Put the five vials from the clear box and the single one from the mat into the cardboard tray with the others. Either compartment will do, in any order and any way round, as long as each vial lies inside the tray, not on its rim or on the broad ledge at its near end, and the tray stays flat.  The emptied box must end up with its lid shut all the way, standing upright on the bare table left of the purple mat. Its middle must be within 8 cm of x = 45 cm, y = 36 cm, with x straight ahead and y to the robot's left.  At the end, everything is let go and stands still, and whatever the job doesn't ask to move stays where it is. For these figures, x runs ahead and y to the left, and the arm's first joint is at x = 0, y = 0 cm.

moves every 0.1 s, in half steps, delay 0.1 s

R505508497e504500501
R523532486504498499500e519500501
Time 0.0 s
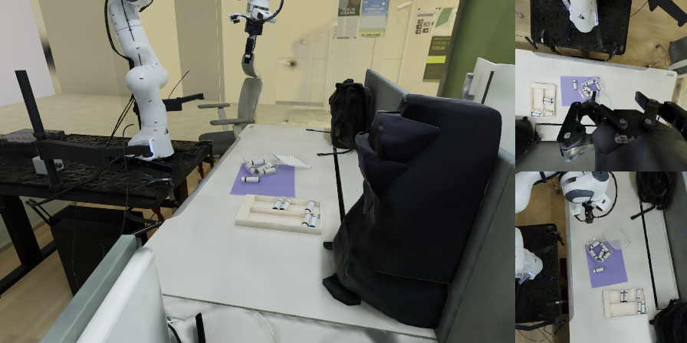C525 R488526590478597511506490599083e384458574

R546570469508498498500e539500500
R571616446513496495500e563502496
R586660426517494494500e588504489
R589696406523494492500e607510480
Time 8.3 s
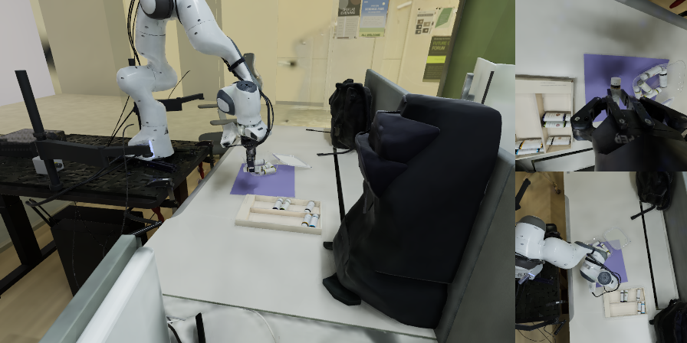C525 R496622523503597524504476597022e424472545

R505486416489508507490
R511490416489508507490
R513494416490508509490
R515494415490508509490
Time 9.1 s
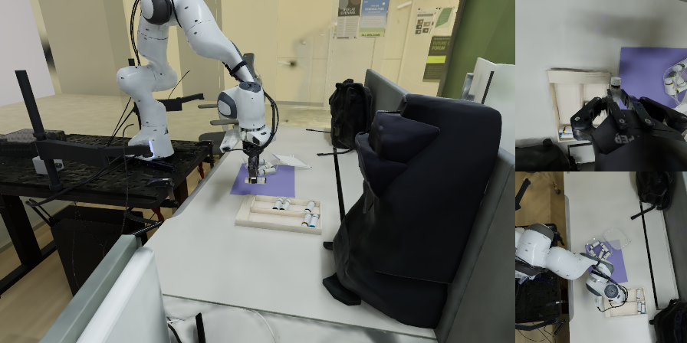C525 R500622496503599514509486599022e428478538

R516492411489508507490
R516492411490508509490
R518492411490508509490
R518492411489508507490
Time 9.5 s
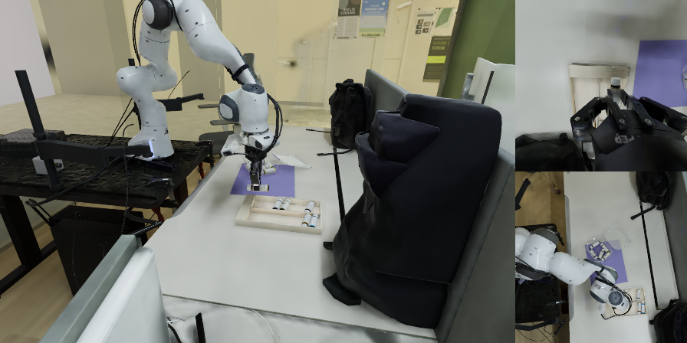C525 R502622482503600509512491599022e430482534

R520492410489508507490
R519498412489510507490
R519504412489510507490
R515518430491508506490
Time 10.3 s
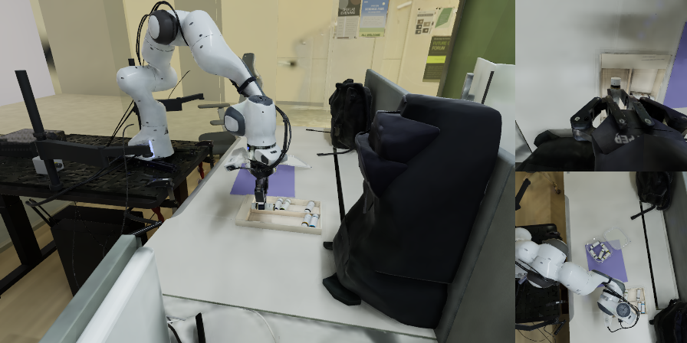C525 R507629462501600502515498599022e437494526

R502518491497504503490
R500510492497506503490
R500504494496506501490
R498502494496506501490
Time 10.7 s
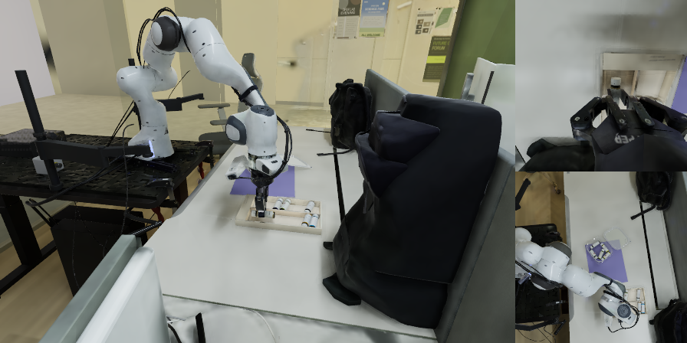C525 R507635461500600503515497599022e439498524

R499500496496506501490
R499500496496506501490
R495500497496506501490
R493500498496504501490
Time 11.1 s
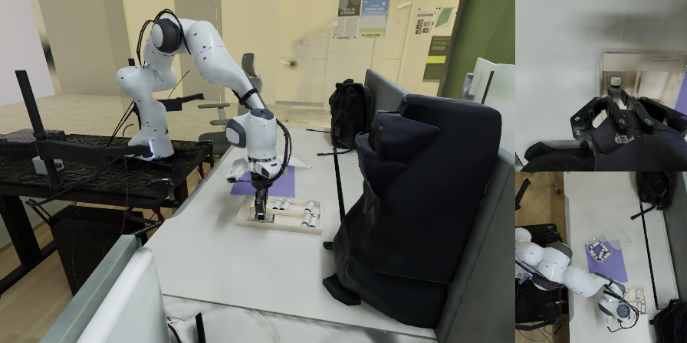C525 R506638461500600503515497599022e440500524

R493496498496504501490
R489496499496504501490
R485494500496504501490
R484492500
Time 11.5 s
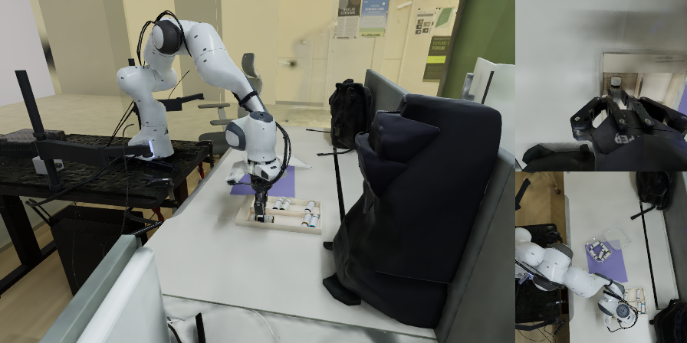C525 R506640461500600502515498599022e440501523

R486488502
R486488502
R486488502
R486488502
R486488502
R486488502
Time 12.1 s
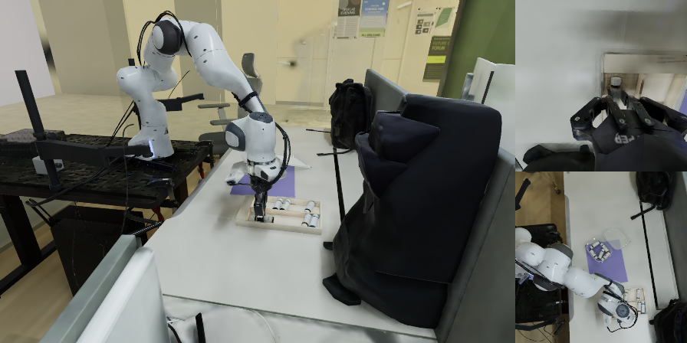C525 R506640461500600502516498599022e440501523

R487488505
R494488508
R500488508
R504490507
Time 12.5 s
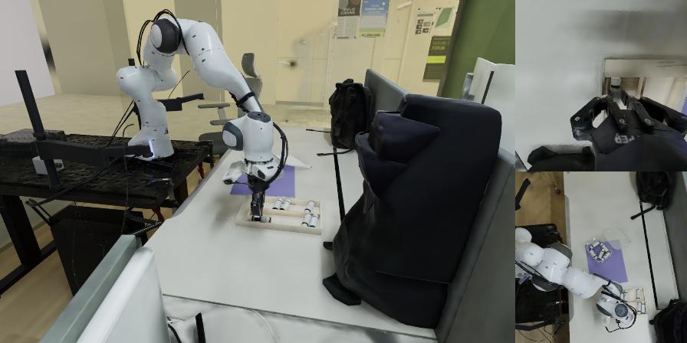C525 R503640461499600501517500599022e439499523

R505492505
R505496503
hold
hold
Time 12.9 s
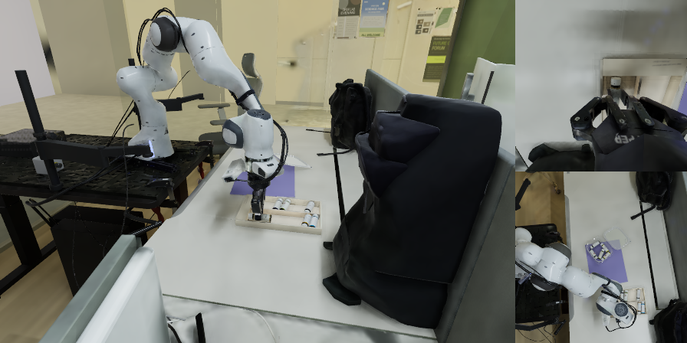C525 R504638462500600501517499599022e438498524

hold
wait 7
R499502498501500502514
R499502498501500502506
R501502498501500502506
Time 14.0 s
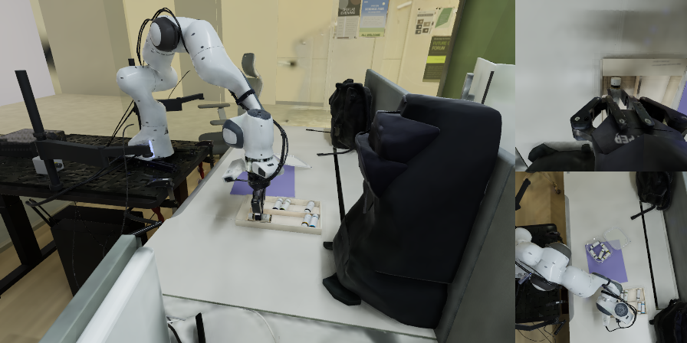C525 R504638462500600501517499599025e438498524

hold
R498474501500498500500
R497446503498494499500
R495428522496486499500
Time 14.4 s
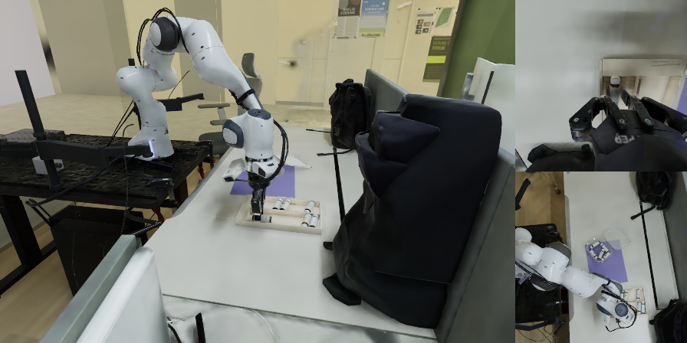C525 R504637462500600501517499599028e438497524

R492414539496476499500
R488428571496470499500
R485446593495466497500
R484466605493468498500
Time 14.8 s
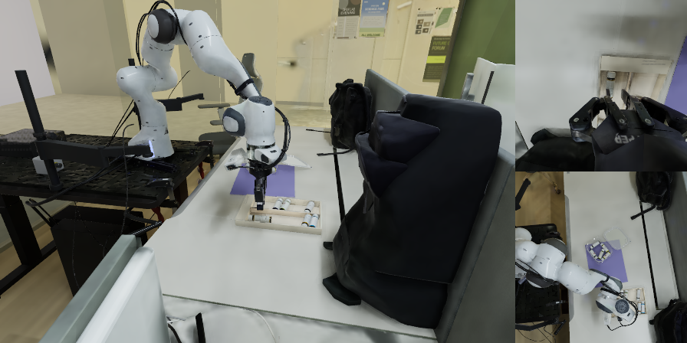C525 R505628465500600499509501600028e436491528

R485480607493468496500
R485486607493468496500
R486486605493468496500
R487484601492468494500
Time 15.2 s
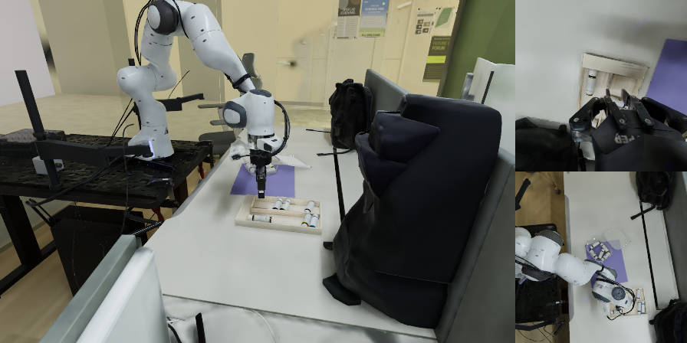C525 R505626480501600496496504600028e434485534

R488482598492470494500
R488482598492470494500
R488482596492470494500
R488482598492470494500
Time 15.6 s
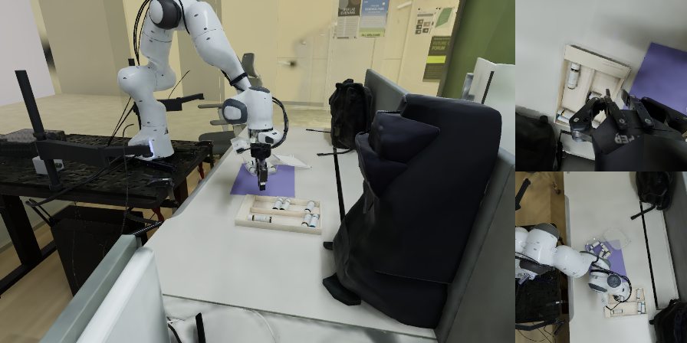C525 R506626494503600494483506598028e433481540

R488482598492470494500
R490480598492472494500
R490480596492474494500
R489480594492474494500
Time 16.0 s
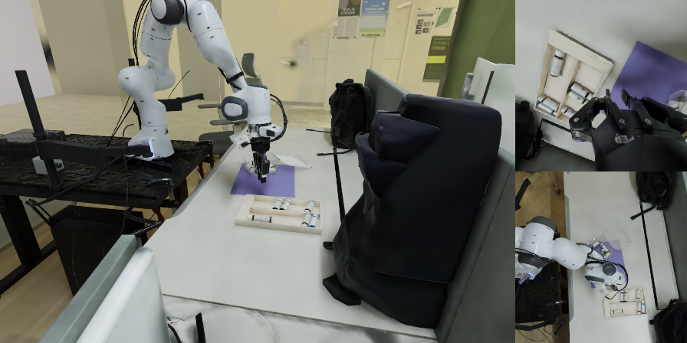C525 R506626508505600492468509594028e432477546

R489480594492476494500
R489482592492476494500
R490482589492476492500
R490482589492476492500
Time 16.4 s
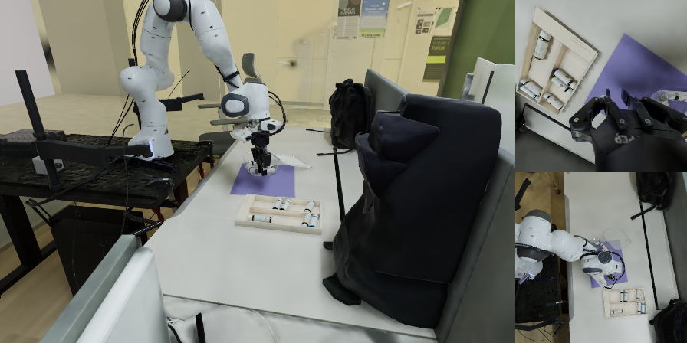C525 R506625522507599490456512589028e432475552

R490482589492476492500
R492480589492476494500
R493480591494476493500
R495480590494476493500
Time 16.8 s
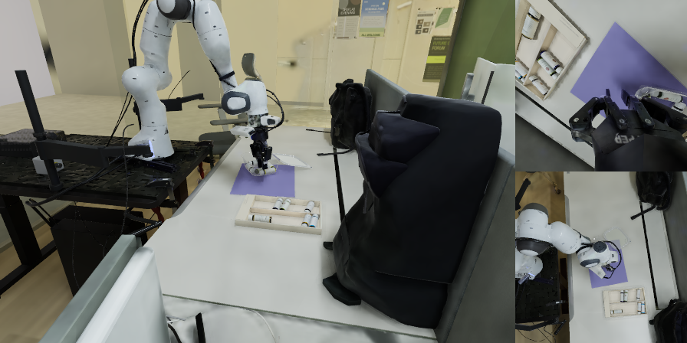C525 R506625536510599487445516582028e432473559

R495480590494478493500
R495482590494478493500
R495482590496476491500
R496482586496478493500
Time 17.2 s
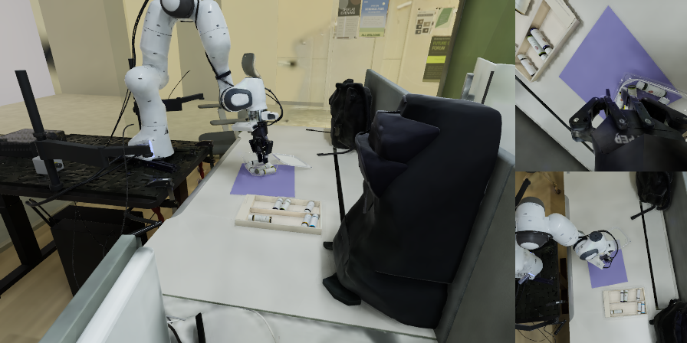C525 R507624550513598485436520574028e431472566

R493484574496480493500
R493484562498484494500
R494484541500490494500
R494486533500492494500
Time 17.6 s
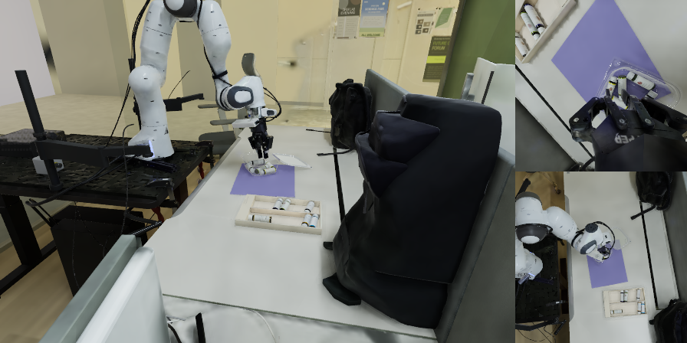C525 R507624561515598484429522567028e430471571

R495486528500492494500
R495486528500492494500
R495486530501492496500
R495486528501492496500
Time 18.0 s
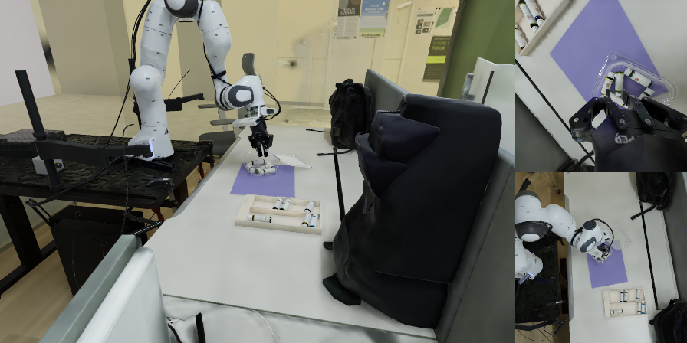C525 R507623564517597483427524564028e430471573

R494486526501494496500
R494486524501494496500
R493486522501494496500
R494486516503496495500
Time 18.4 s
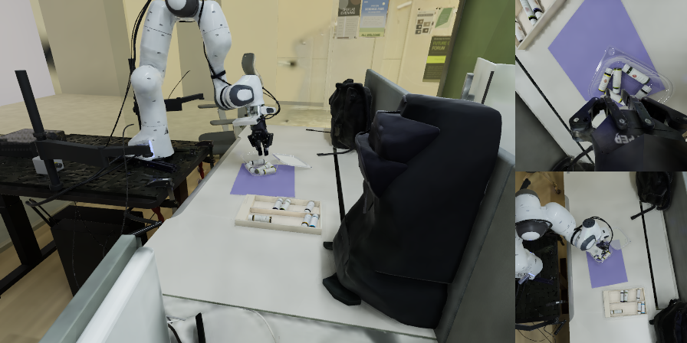C525 R507623568517597483425524561028e430471575

R495486512
R494488508
R493488506
R493488506
R493488506
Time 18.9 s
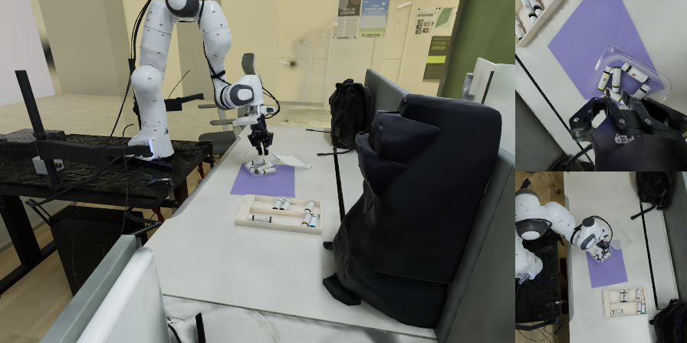C525 R507623569518597483424524560028e430471575

R493488506
R495490505
R497494503
hold
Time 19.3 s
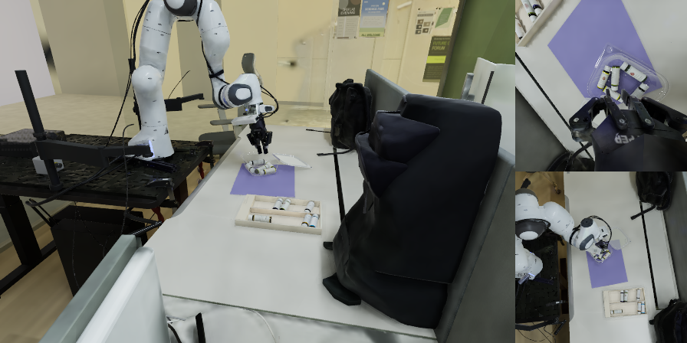C525 R506622569520597485424525560028e428470575

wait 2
R502504499
R502504499
R502504499
R502504499
R502504499
R502504499
R502504499
R505530495
R506556490
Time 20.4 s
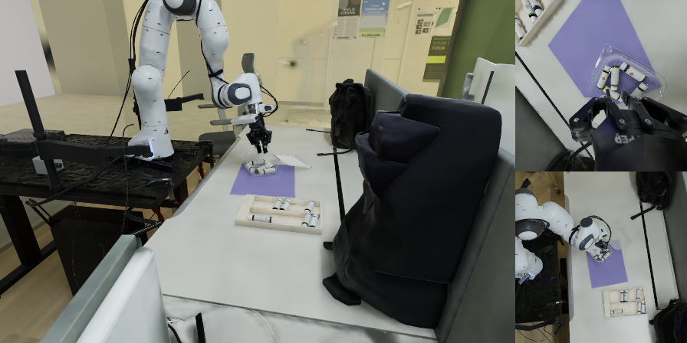C525 R506621569520597485424525560028e428470575

R506554490
R512560491
R519560493
R519544495
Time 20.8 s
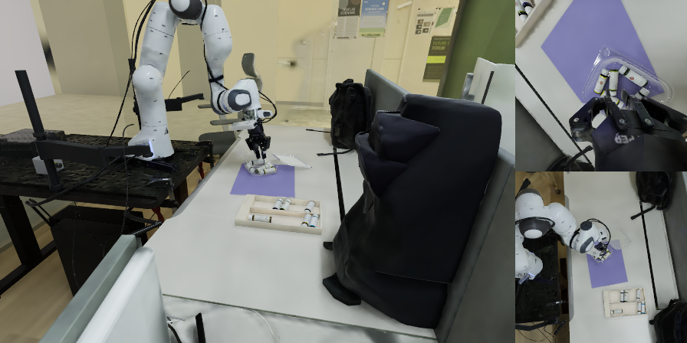C525 R505628568519597485424524561028e433474577

R520544497
R520540497
R522538496
R520530497
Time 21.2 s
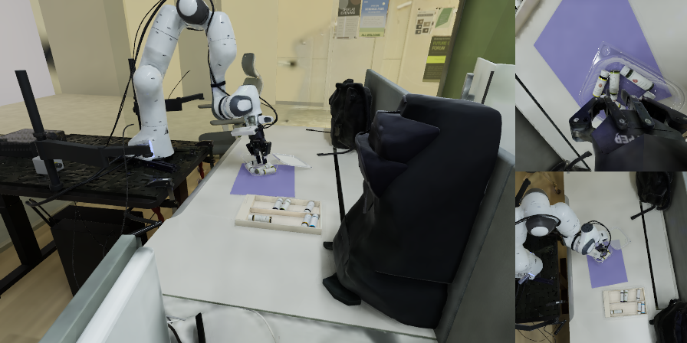C525 R506634568519597485424524561028e439478579

R515528496
R512524497
R510520497
R506518498
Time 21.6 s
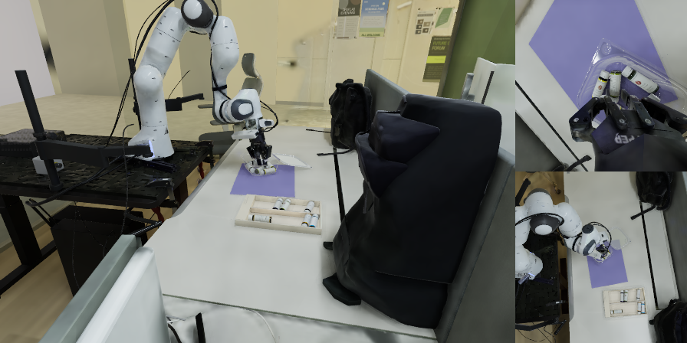C525 R506638567519597485424524561028e442481581

R504518499
R504516499
R502516499
R504512499
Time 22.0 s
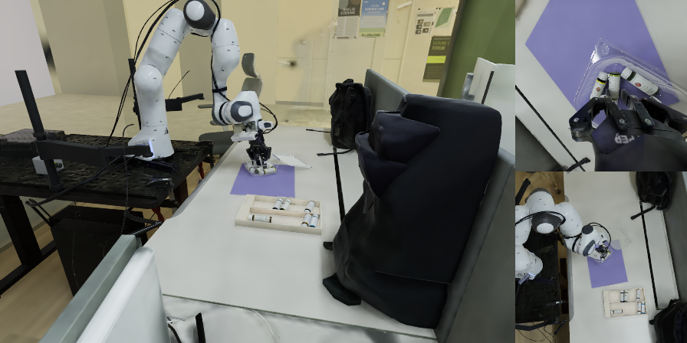C525 R506640567519597485424525561028e443483583

R504508499
R506506498
R506504498
R506504500498500501472
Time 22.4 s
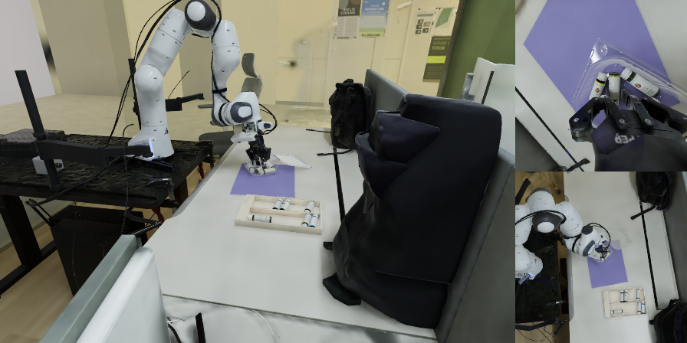C525 R505640567520597485424525560028e444484584

R506504500498500501472
R506504498498500501475
R506504498498500501478
R503504497498500501478
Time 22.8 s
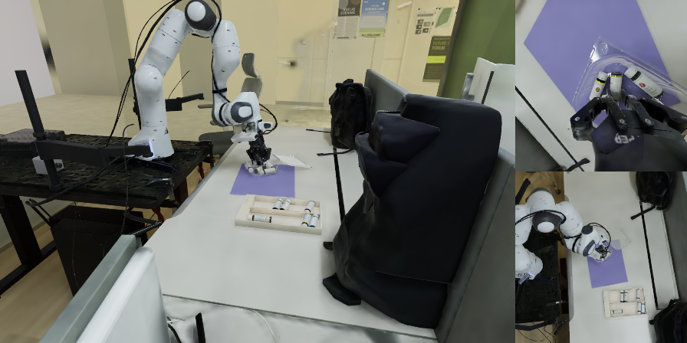C525 R506640568520597485424525560022e444484584

R501504498498500501478
hold
hold
hold
